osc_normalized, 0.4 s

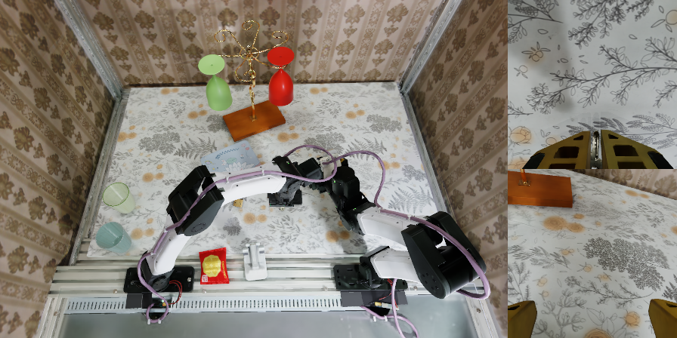R 323 -193 93, 90 17 -41, 26 -95 17, 73. L 232 -65 30, 17 -1 -98, -1 -100 1, 4. Camera -165 6 938, 49 2 -87, -1 -100 -3

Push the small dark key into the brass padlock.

[0.009, -0.004, -0.003, 0.005, 0.002, 0.005, -0.33, -0.006, -0.002, -0.010, 0.007, -0.003, -0.004, 1.00]
